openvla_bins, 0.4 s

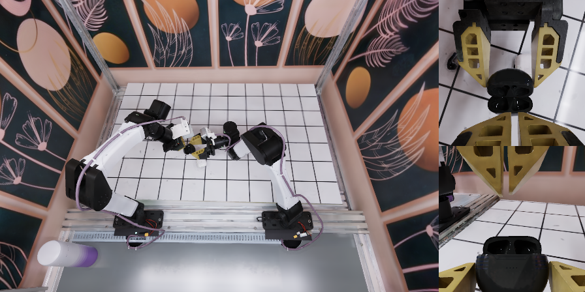R -116 12 969, -96 24 -11, -27 -82 50, 50. L -152 -5 913, 50 32 81, 27 82 -50, 0. Camera 947, -2 -49 -87

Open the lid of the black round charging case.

130 127 127 129 129 129 101 127 129 128 128 128 128 0
